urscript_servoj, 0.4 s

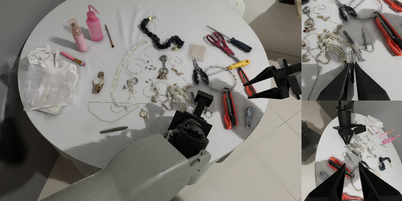R joints -15 -41 27 102 5 14 71, 499 -106 136, -1 79 -62, 80 38 47, 34. L joints 20 42 -63 -112 65 34 -41, 467 37 14, 59 -29 -76, -46 -89 -2, 15. Camera 255 195 526, 49 -6 -87, -4 -100 4
servoj([-0.2574, -0.7230, 0.4749, 1.7859, 0.0811, 0.2380, 1.2386]) # right
rq_move(159) # right
servoj([0.3476, 0.7317, -1.1022, -1.9519, 1.1273, 0.5978, -0.7125]) # left
rq_move(211) # left

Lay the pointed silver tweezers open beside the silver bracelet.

rq_move(161) # right
servoj([0.3558, 0.7216, -1.1041, -1.9354, 1.1256, 0.5988, -0.7022]) # left
rq_move(213) # left
